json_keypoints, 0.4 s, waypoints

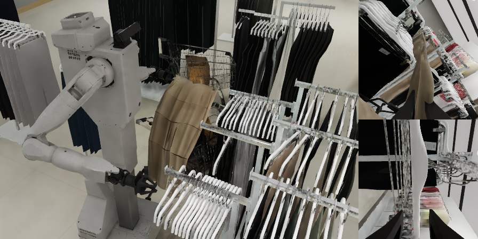R 427 -450 1185, 100 -7 0, 0 -2 100, 29. L 243 432 1284, 96 -28 -1, -16 -59 79, 8. Camera 890 -1474 2338, -26 78 -56, 95 32 0
{"right": {"points": [307.6, -441.5, 1185.1, 427.3, -449.4, 1160.0, 427.4, -450.5, 1209.5]}, "left": {"points": [127.8, 465.8, 1285.6, 240.6, 423.5, 1295.5, 245.3, 440.3, 1273.0]}}

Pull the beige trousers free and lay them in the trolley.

{"right": {"points": [303.4, -481.6, 1184.7, 423.1, -489.9, 1159.8, 423.2, -490.1, 1208.8]}, "left": {"points": [110.8, 547.6, 1247.2, 228.6, 523.8, 1255.3, 229.6, 531.1, 1236.7]}}
